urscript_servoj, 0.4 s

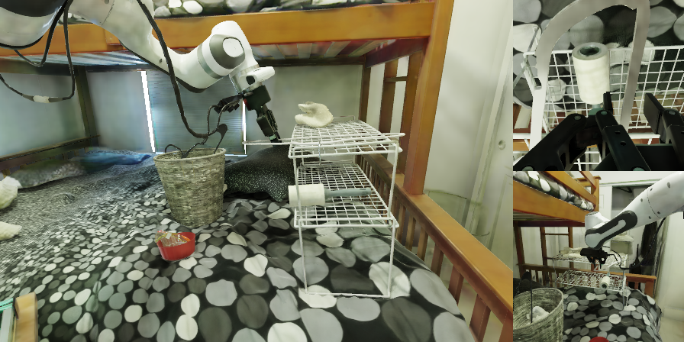R joints 35 30 -25 -83 -11 124 67, 747 125 343, 30 -29 -91, 74 68 3, 36. Camera 217 -492 503, 57 77 -29, 80 -60 -2
servoj([0.6127, 0.5224, -0.4446, -1.4561, -0.1842, 2.1715, 1.1635])
rq_move(151)

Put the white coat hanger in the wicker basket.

servoj([0.6134, 0.5043, -0.4382, -1.4738, -0.1873, 2.1740, 1.1649])
rq_move(152)
